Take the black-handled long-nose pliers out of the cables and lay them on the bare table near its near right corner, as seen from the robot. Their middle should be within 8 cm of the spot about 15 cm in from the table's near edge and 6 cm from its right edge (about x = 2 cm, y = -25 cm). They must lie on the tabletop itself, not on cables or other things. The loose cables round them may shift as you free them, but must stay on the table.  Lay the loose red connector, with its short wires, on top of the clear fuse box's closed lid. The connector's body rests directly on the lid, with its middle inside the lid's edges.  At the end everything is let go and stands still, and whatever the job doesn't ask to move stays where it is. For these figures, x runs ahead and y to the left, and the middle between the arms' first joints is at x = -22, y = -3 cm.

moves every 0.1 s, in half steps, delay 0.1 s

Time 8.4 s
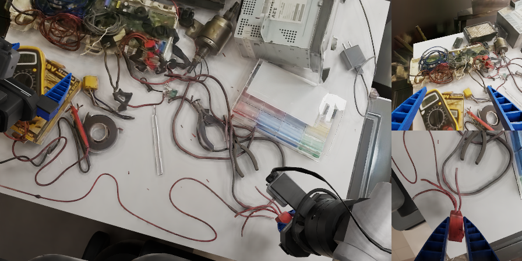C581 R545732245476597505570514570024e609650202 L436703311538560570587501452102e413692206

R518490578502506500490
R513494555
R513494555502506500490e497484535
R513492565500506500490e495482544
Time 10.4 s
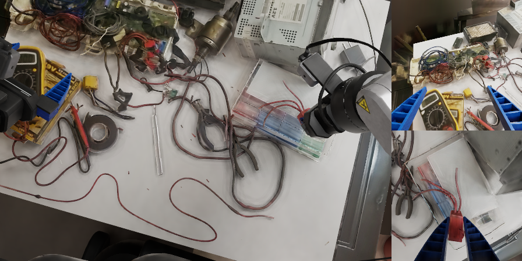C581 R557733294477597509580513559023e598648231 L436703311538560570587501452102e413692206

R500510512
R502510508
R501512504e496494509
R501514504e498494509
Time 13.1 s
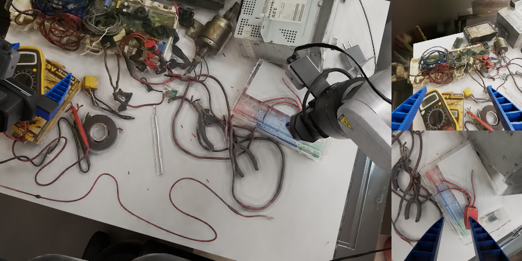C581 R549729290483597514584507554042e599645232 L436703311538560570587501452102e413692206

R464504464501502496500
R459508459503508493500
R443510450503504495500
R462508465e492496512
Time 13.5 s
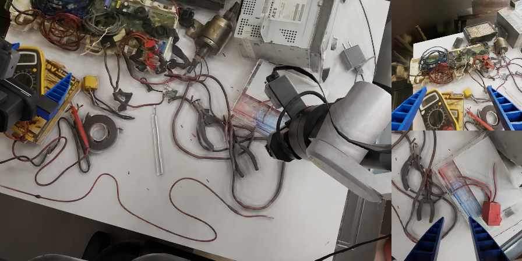C581 R541730283487598517586502551042e599646232 L436703311538560570587501452102e413692206

R472514473500500498500e493494514
R482518481
R477518478
R482516481500500498500
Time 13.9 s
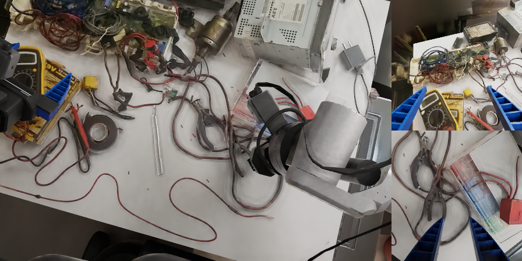C581 R536734278488598517586501551042e597647233 L436703311538560570587501452102e413692206

R485514485
R485512487500502500500
R489510488e496492509
R491508487e496488511
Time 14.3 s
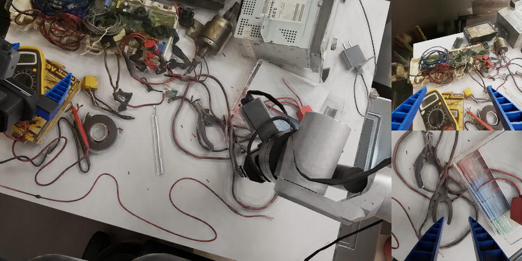C581 R533736276489598517587501549042e596649234 L436703311538560570587501452102e413692206

R495506493
R493506495
R491506494502500498500
R495504495
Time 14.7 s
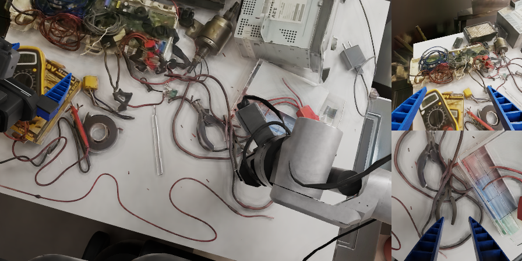C581 R532737275490598518587500549042e595648235 L436703311538560570587501452102e413692206

R497502495
hold
hold
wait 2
R498516502500500500486
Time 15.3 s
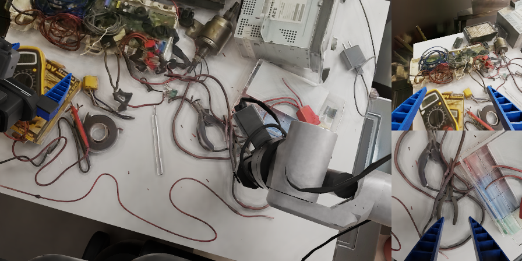C581 R532737274490598518587499550042e594649236 L436703311538560570587501452102e413692206

R497528505500500500486
R496532503498502500492
R498518502
R498514502
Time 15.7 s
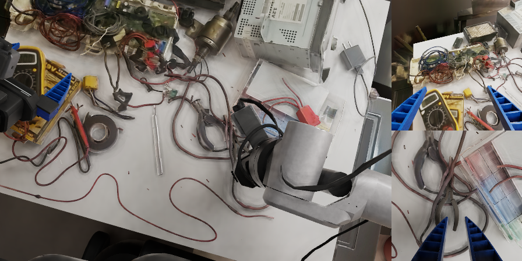C581 R531742275490598518587500549029e593651236 L436703311538560570587501452102e413692206

R499516504
R498516502
R500514502
R498514502
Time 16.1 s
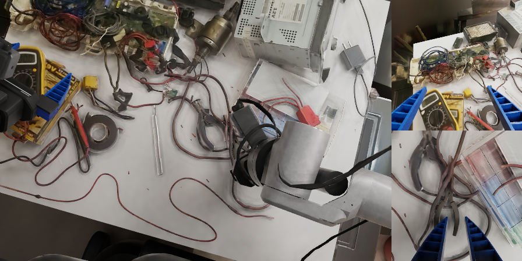C581 R531745275490598518587500549029e592653236 L436703311538560570587501452102e413692206

R498514502
R498514502
R500508502
hold
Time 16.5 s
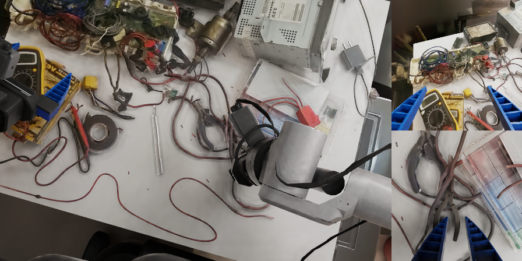C581 R531747276490598518587500549029e591654236 L436703311538560570587501452102e413692206

hold
hold
R500500502500500500471
R500500502500500500471
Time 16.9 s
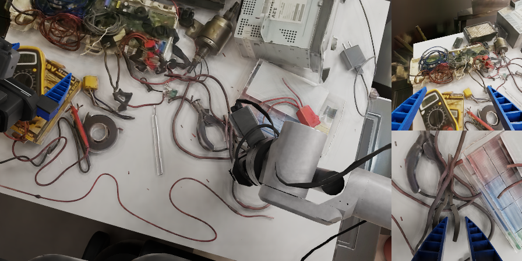C581 R531747276490598518587500549016e591654236 L436703311538560570587501452102e413692206

R500500502500500500485
R500500500500500500491
R500500500500500500491
R500500500500500500491
R503500493500498500491
R507498486500496500491
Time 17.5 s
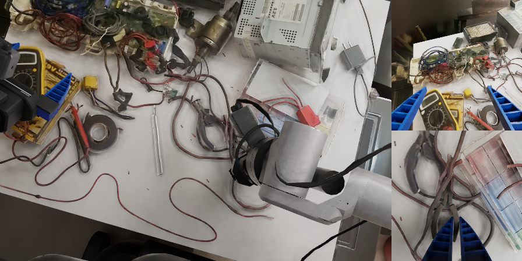C581 R531747276490598518587500549010e592654235 L436703311538560570587501452102e413692206

R514496477500494500491
R517496472
R519496462
R522494455
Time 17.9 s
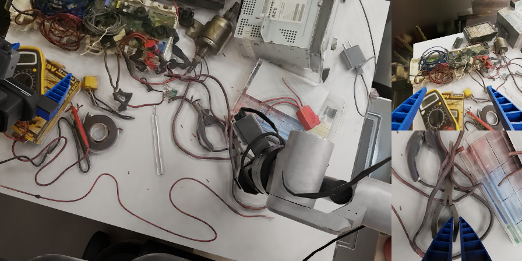C581 R534746270490598518586499551010e595653232 L436703311538560570587501452102e413692206

R521492453
R518488458
R512490469
R513472473
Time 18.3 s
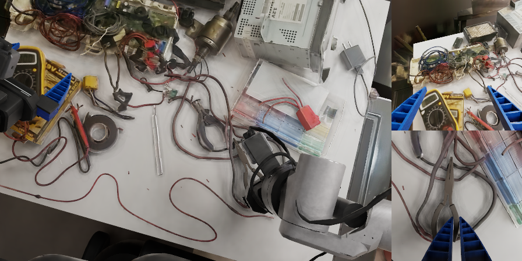C581 R537744263490598518586500552010e600650227 L436703311538560570587501452102e413692206

R515452471
R509464484
R502484500
R500496502
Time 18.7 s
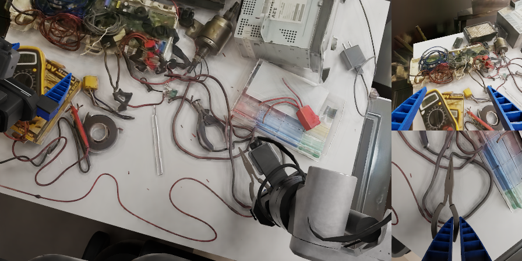C581 R539739258490598517586500552010e604646223 L436703311538560570587501452102e413692206

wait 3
R528502486501508506491
R554506473504518509491
R564510465502520508491
R558510462500520510491
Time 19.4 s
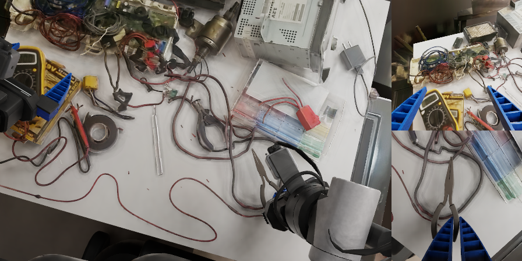C581 R547739255486597520590504543010e608642214 L436703311538560570587501452102e413692206

R562508465502520510491
R562510465502520508491
R549514470499516506491e512476438
R540518476499512506491e507488454
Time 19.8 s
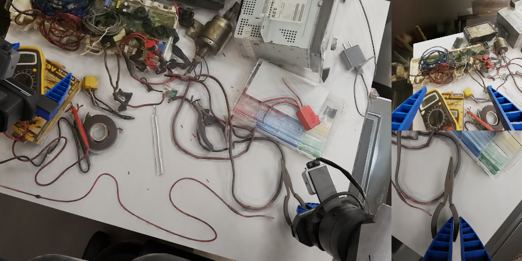C581 R557741249482596524594509532010e613635202 L436703311538560570587501452102e413692206

R535516481501510504491
R529514484500508502491
R518516490
R513518493
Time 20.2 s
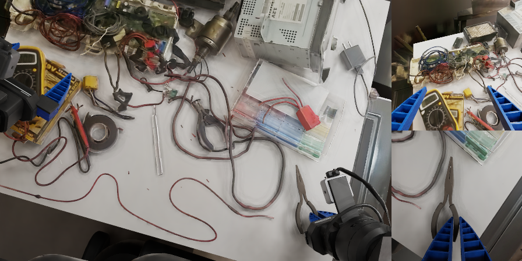C581 R562743247481595526596512527010e614633196 L436703311538560570587501452102e413692206

R509516494
R503516493
R505516493
R503516493
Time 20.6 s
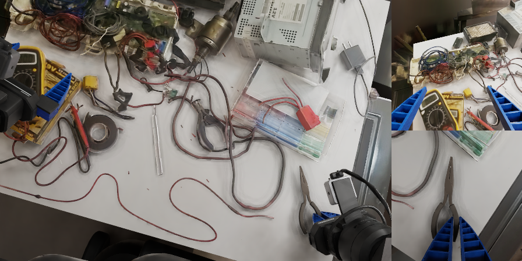C581 R564746246481595526596511527010e614634196 L436703311538560570587501452102e413692206

R505514495
R501510496
R501506496
R499502496
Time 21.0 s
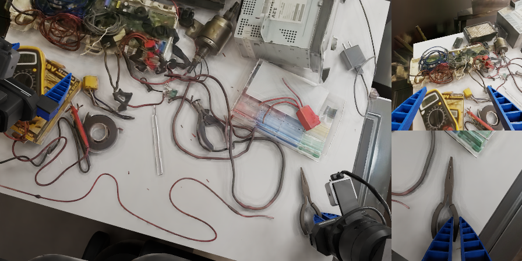C581 R564748246482595526596511527010e614635196 L436703311538560570587501452102e413692206

R499502496
R499502496
R500502498
R500502498
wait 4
R500500500500498500523
